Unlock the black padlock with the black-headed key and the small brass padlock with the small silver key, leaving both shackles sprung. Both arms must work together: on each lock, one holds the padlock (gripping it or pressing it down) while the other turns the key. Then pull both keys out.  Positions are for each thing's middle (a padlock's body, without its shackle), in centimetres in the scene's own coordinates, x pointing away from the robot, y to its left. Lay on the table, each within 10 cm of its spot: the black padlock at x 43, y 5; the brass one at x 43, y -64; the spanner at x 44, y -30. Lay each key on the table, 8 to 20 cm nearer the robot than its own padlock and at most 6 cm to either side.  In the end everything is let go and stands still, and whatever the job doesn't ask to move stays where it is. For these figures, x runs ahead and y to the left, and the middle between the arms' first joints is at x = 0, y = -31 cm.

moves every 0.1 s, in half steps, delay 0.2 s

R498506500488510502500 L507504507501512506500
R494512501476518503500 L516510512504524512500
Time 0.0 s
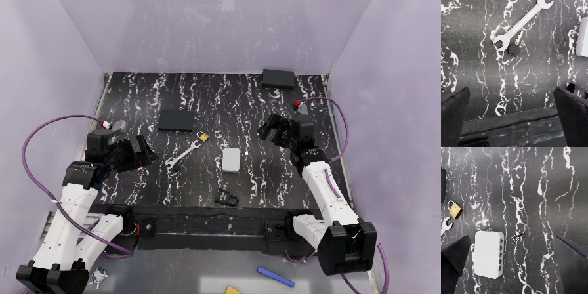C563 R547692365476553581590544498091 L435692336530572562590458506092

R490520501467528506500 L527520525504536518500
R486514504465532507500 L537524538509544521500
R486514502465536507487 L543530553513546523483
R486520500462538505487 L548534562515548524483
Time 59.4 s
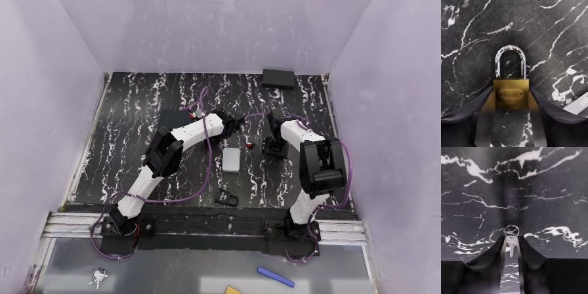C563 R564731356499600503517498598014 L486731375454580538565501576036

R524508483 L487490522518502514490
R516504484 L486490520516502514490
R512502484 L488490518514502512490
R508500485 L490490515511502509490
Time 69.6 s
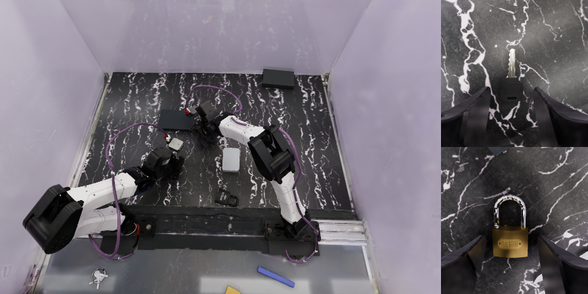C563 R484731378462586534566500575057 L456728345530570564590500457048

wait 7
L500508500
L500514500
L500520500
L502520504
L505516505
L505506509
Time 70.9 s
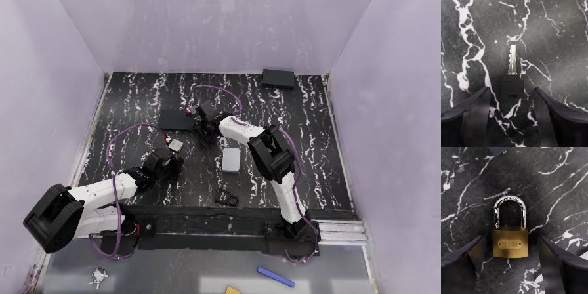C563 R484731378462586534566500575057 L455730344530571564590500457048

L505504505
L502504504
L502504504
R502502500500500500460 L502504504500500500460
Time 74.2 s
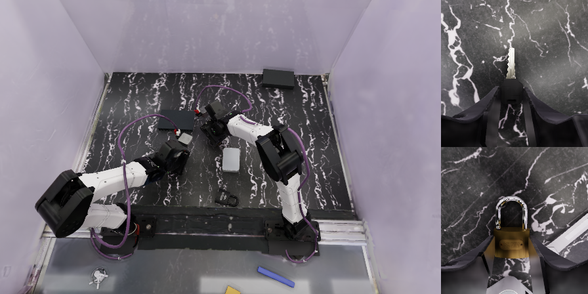C563 R497731376466589531571503570036 L463726349526576559590503457025

R587424535515504508490 L594434574514496486490
R562428530515502508490 L572440559514496486490
R563430532517500508490 L572442559514496486490
R565432532517500506490 L576444561514496486490
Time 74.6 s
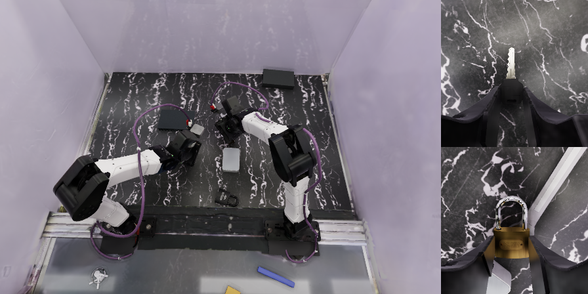C563 R509729378469590532575503566036 L472723355525577559591503458025

R581434534517500506490 L594440572514496484490
R563434534517500506490 L578444560516496484490
R569434535519502506490 L576446559514496484490
R567438532519500506490 L576448561514496486490
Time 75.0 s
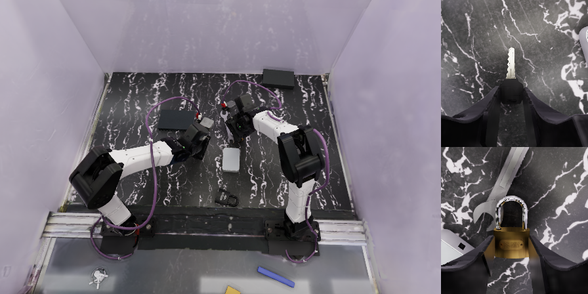C563 R522727380470590532578504563036 L482721363524577560591503459025

R581440530517500506490 L596446572514496484490
R563440532519500506490 L578448558514498484490
R569440537519500504490 L576452555514496484490
R569444533519500504490 L576454557512496486490
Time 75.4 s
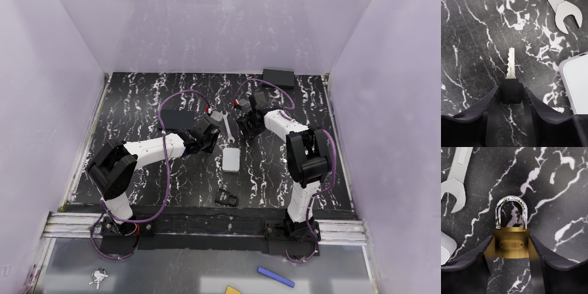C563 R533727381470590533580504560036 L491721369524576560591504460025

R581446534519500504490 L596452572514496484490
R564446528519500504490 L580456558514498484490
R572448529518500502490 L573462553512498486490
R571450531518500502490 L574462555512496486490
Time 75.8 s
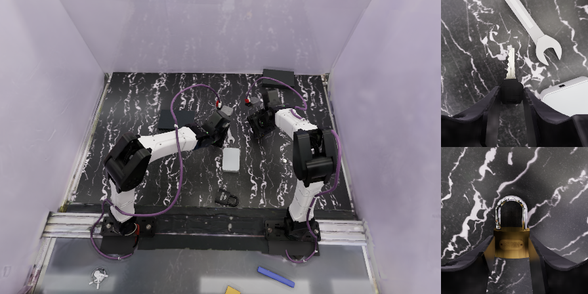C563 R544727383471589535582505557036 L501721376523576561592503460025

R581452534518500502490 L594458570514496484490
R567452532518500502490 L578458556514496484490
R568462529516502502490 L573466551512498486490
R564470530516500502490 L575468553510496487490
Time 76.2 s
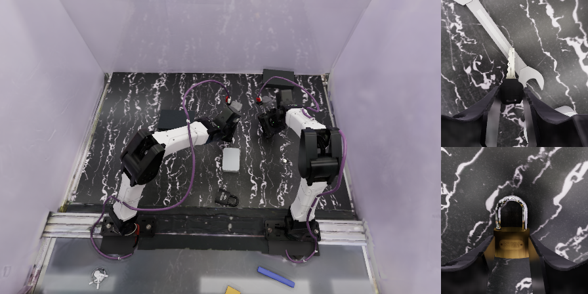C563 R555727385472589536584504554036 L510722382523576561592503461025

R573478531514502502490 L591468567512496484490
R567486532514504500490 L593476566512496486490
R554492529514504498490 L580484554511496489490
R534492532514500498490 L566482544511496489490
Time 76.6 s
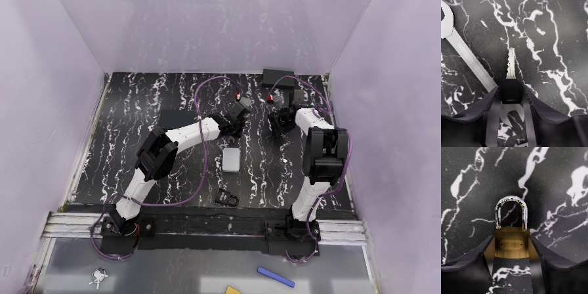C563 R564728386473588539586504551036 L519725389523575562592503462025

R524488531516498500490 L558474539511496489490
R519480534516498500490 L542462531510498487490
R518482532516498500490 L538460529512498486490
R516482532516498500490 L534462526510498487490
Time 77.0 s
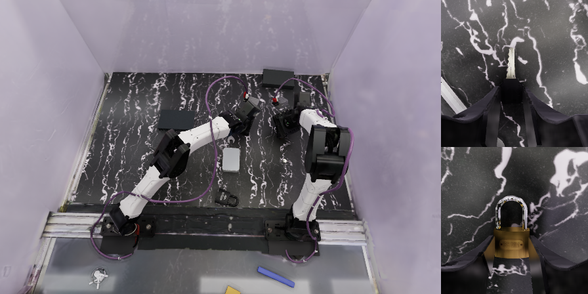C563 R568731386474589538587505549036 L527730394522576561593504462025

R514486530516498498490 L538464527512498486490
R514488528514498498490 L538470527512498486490
R514490526514498498490 L531470522510498487490
R513490524512498498490 L526474517510498487490
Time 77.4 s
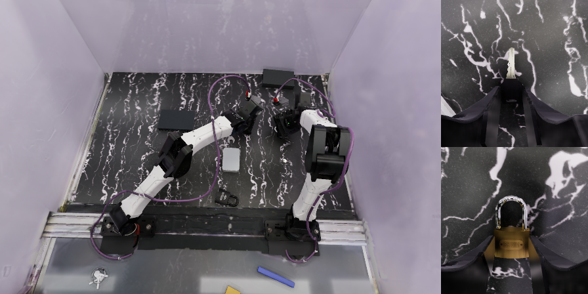C563 R569731387474588540587504549036 L529731396522575562593504463025

R513490523512498498490 L524482515508498487490
R513490521510498499490 L522488513509498489490
R513490521510498499490 L522488513509498489490
R513490521510498499490 L522488513509500489490
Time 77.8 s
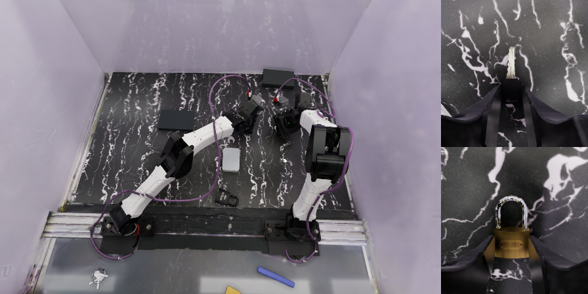C563 R569731387474588541587503549036 L530731397522575563593503463025

R512490519510498499490 L522486513509500489490
R510490515508498499490 L522488513509500489490
R506490511 L522488513509500489490
R501490506 L522488513509500489490
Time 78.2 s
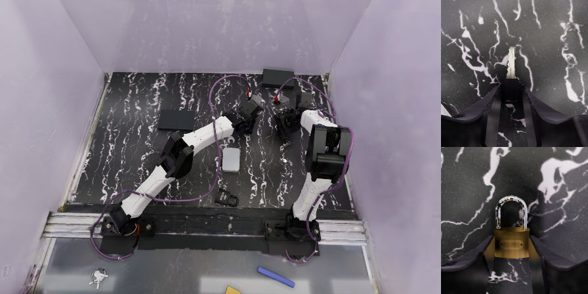C563 R570731389474587543587502549036 L530731397522575563593503463025

R499490504 L520486512507500489490
R499490504 L517488510507500491490
R499490504 L513488508505500493490
R499490504 L511488505503500494490
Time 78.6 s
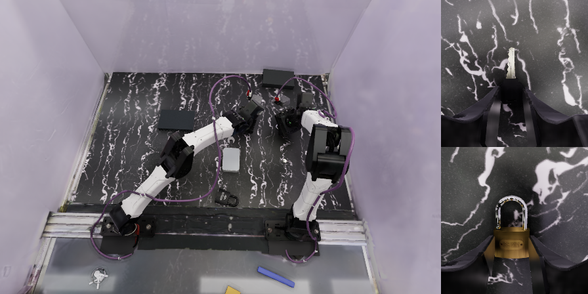C563 R571731389474586544587501550036 L531731397523573564593502464025

R498492502 L506488503
R499490504 L504488501
R498492502 L502490502
R499492504 L502490502
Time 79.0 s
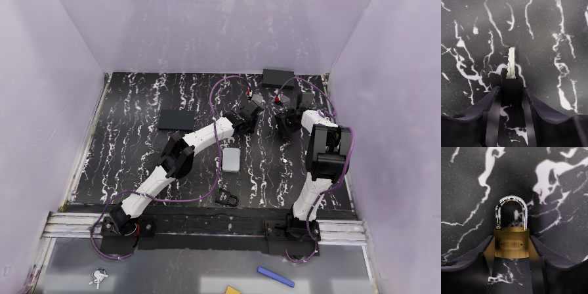C563 R571731389474586544587501550036 L532731398525572565593501464025

R499492504 L502492500
R498492502 L502490500
R498492502 L502492500
R498492502 L502490502
R498492502 L500492502
R498492502 L500492502
R498492502 L500492502
R500494502 L500492502
R500494500 L500492502
R500496500 L500492502
L500492502
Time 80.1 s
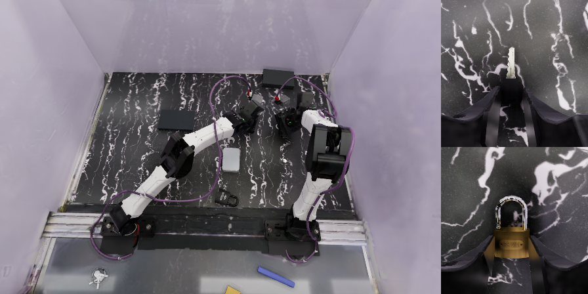C563 R571731390474586544587501550036 L533731398525572565593500464025

L500492502
L498494500
L498496500
hold
hold
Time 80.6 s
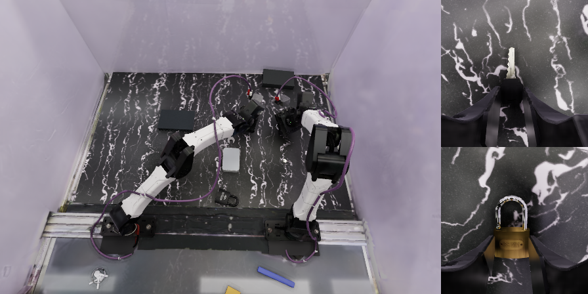C563 R571731390474586544587501550036 L533730398526571565593500464025

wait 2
L498498498500500502522
L498498498500500502522
L498498498500500500521
hold
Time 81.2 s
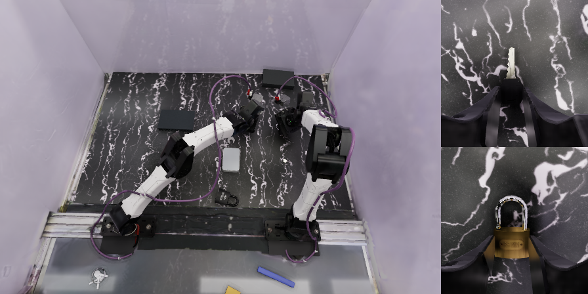C563 R571730390474586544587501550036 L533730398526571565593500464034

hold
hold
hold
L500492500
L502482502
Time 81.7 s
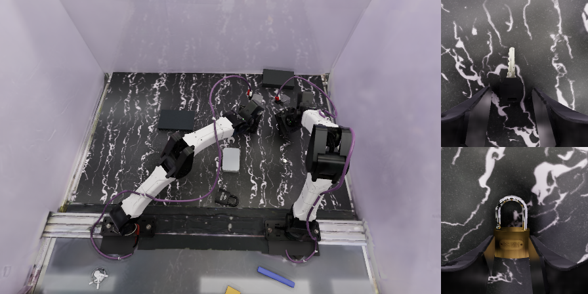C563 R571730390474586544587501550036 L533730398525572565593500464046

L502464502
L502448502
L493432479
L488426455
L484448456
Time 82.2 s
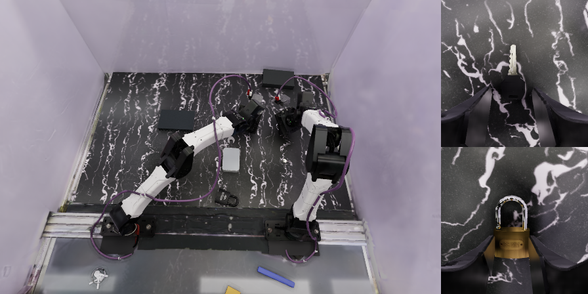C563 R571730390474586544587501550036 L532728398525572565593500464046

L494450452502510502500
L500458456501518506500
L487484445494530519505
L484490438491540525505
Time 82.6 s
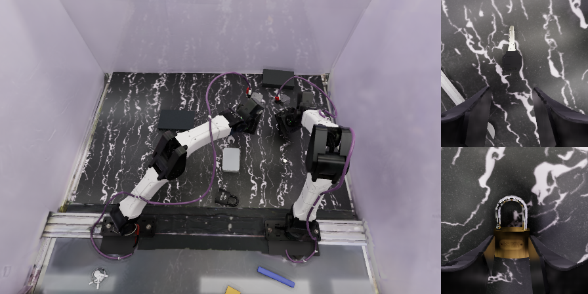C563 R571730390474586544587501550036 L530720390526573563592501461046

L479492428488546532507
L476492420486550534500
L475494415486552534506
L470498409485552536500
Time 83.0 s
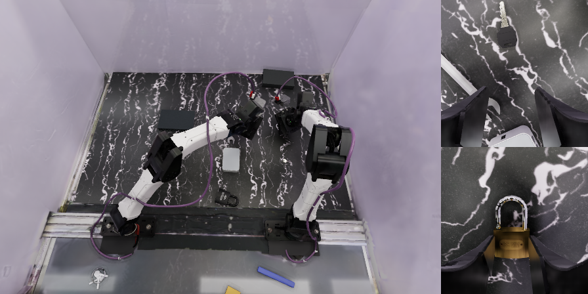C563 R571730390474586544587501550036 L528717383528577557585508448052

R500500500500500500525 L468502407485552536508
R500500500500500500525 L468504407483552537505
R500494500500500500524 L464506406483552537507
R500490500 L461506404483552537500
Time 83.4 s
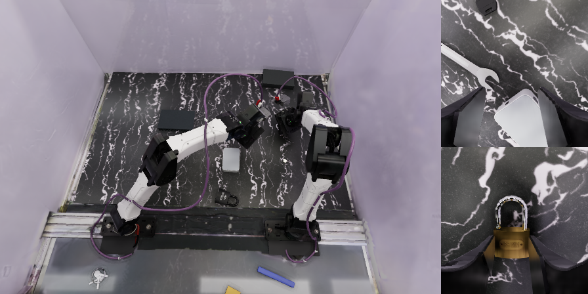C563 R571730390474586544587501550047 L525715371528584547570516430060

R500476498 L459508402483552537507
R499464496 L461508402483552537500
R493450495502508500500 L461508402483552537508
R489442495506516501500 L459510402481552537505
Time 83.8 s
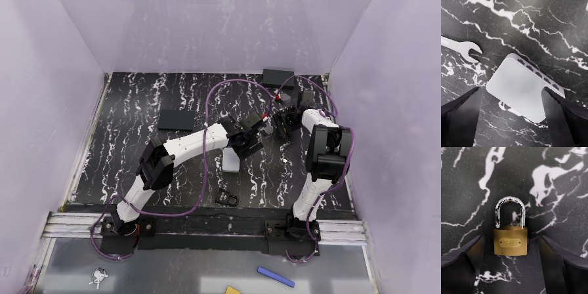C563 R571729390474585545587500550059 L521715358524591535549520415067

R473448495512528502500 L455512403481552539507
R461460497516538502500 L453512405481552539500
R441482500518544500500 L452514407481552539506
R436500504520550499500 L452514409481550539500
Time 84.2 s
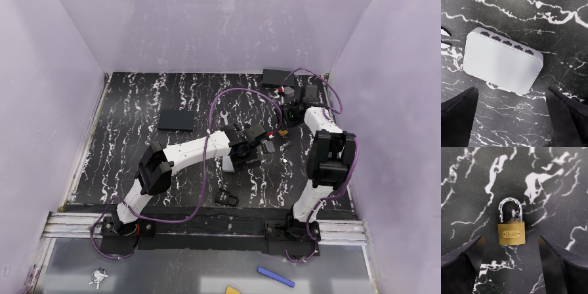C563 R569718392476582552590499543059 L517716345517595525525520405075

R435510514522554499493 L452514411481550539500
R440512520526558499493 L453514415481550539500
R441514526530562500490 L451514418479550539500
R441514528534564500495 L451514420479550541500
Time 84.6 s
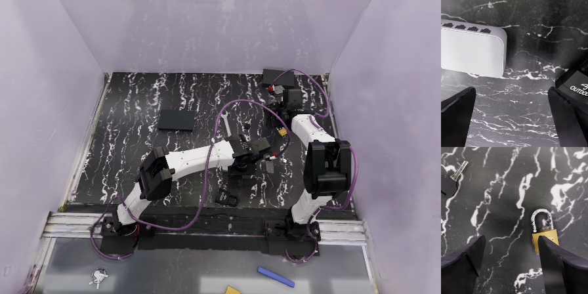C563 R556715391484577562596497528056 L514717333507598516500516401080

R443518528536564499494 L449518420479546539500
R453524526534562500500 L448524422481540537500
R477532521524554499500 L454526437484530530500
R492548515520550497500 L457526447487518524500
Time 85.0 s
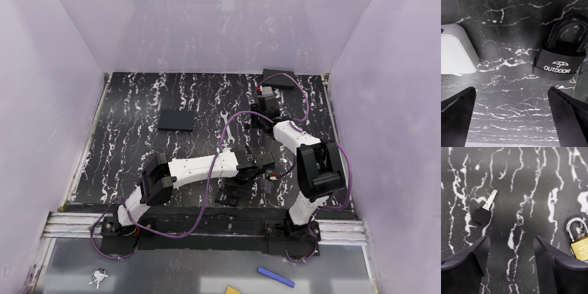C563 R541714394497567574600497507048 L510718323497599511476510403080

R501550510516548496500 L464522454490510517500
R497546508518542496500 L468520456491506511500
R496544502513536494500 L475514461493504509500
R502540504513534494500 L486508470495502505500
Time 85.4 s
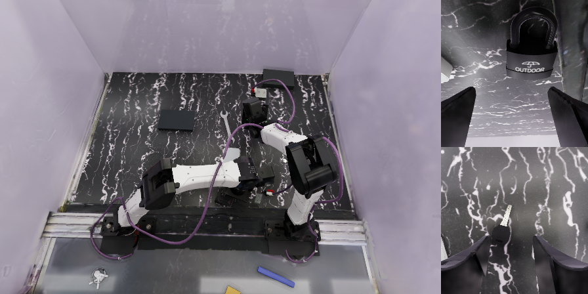C563 R536717396510560580599499488047 L506722315488599508467503406080

R510536503513532492500 L491504481494500503500
R511536505513530492500 L490504487495498505500
R508534503513528492500 L489504489495498505500
R506534503513528494500 L489502489495498507500
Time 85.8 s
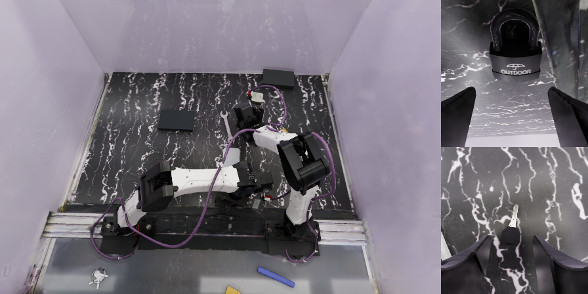C563 R533720396518556581597501477047 L505722312488599508464503407080

R506532503511526493500 L487502490495498507500
R510526503509520493500 L487502490495498507500
R513520504507516493500 L489502493495498505500
R515514504507514493500 L489502495497500504500
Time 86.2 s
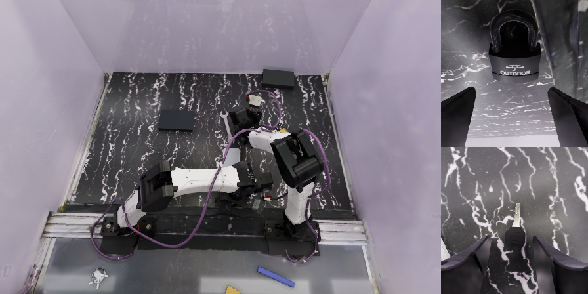C563 R531723396525553581595502470047 L505723312489599507465502406080

R515514504505512491500 L492502497
R514514502505510491500 L494502497
R512516502503510492500 L496502499
R510516501503508492500
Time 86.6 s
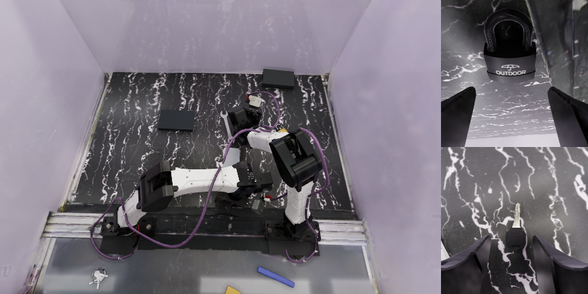C563 R532723397526552581595503467047 L504723311488599505465501406080

R508512499501506494500
R504502499
R504496499
hold
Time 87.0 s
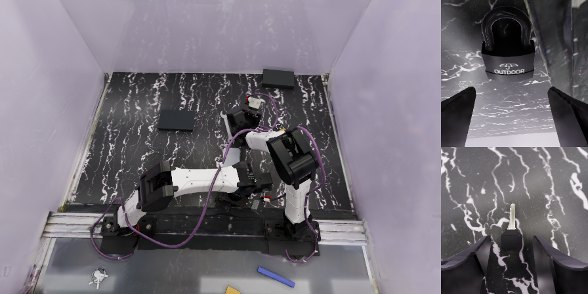C563 R533725397531550581593500464047 L504723311487599505465500406080

hold
hold
hold
R498512498 L500514502500498500500
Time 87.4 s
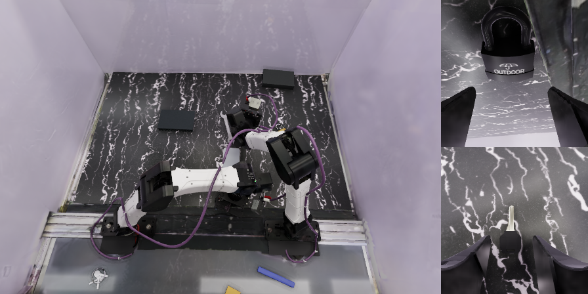C563 R533725397532549581593500464047 L503723311487599505465500406080

R496524499 L499526504
R496524499 L501536506500496500500
R496524497 L505538505
R499520494 L513536504
R499516494 L513536504
R499514494 L511532505
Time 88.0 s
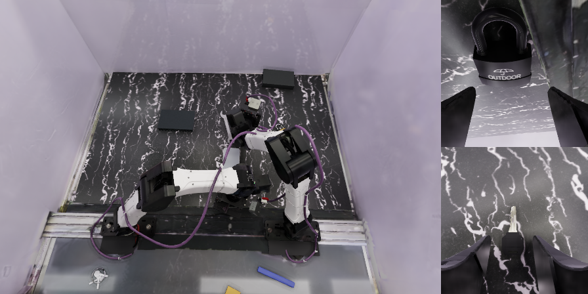C563 R533726398532549582593501464047 L502726311485599504465499406080

R501516494 L511534505
R501516494 L509536505
R501514494 L509538505
R501510494 L507536505
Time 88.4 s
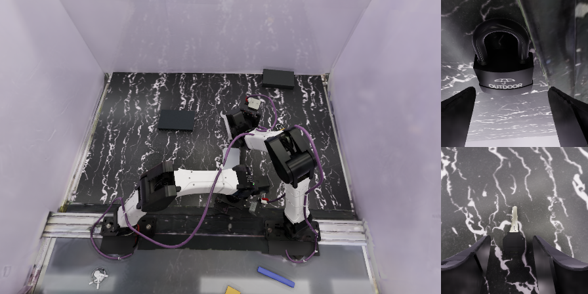C563 R532726398531549582593501464047 L502728311486599505465500406080

R501506494 L504532503
R501506496 L504528503
L504526503
L504524503
